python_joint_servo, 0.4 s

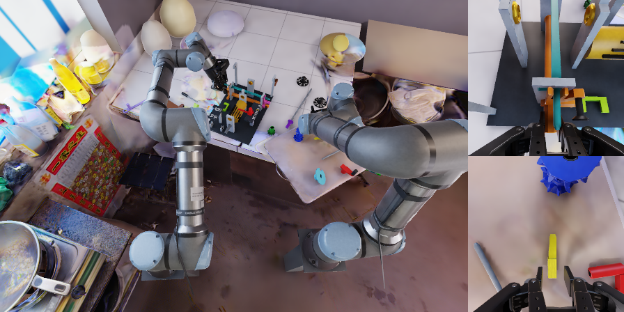R joints -85 -106 -118 -46 84 -86, 507 -431 38, 0 -11 -99, 100 0 0, 34. L joints -91 -154 -34 -94 64 119, 808 41 48, -21 -43 -88, -89 46 -1, 18. Camera -122 18 1068, 47 0 -89, -4 -100 -2
right.servo_j([-1.488, -1.858, -2.065, -0.802, 1.466, -1.493])
right.gripper.move(0.034)
left.servo_j([-1.592, -2.686, -0.602, -1.645, 1.125, 2.073])
left.gripper.move(0.018)

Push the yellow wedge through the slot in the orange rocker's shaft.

right.servo_j([-1.490, -1.872, -2.073, -0.782, 1.464, -1.494])
right.gripper.move(0.035)
left.gripper.move(0.000)
